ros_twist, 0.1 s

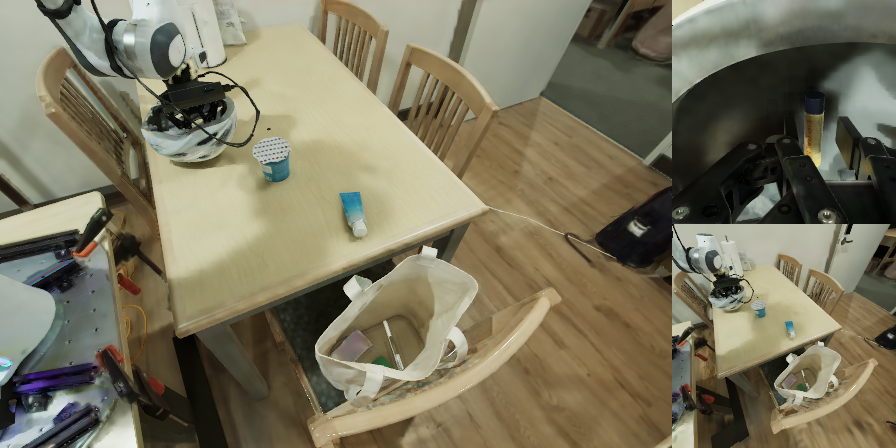R 407 424 67, 0 10 -99, -100 0 0, 34. Camera 355 -420 605, 31 55 -78, 87 -49 1

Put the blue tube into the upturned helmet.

twist: {linear: {x: 0.000, y: 0.000, z: 0.000}, angular: {x: 0.00, y: 0.00, z: 0.00}}
gripper: {position: 0.034}
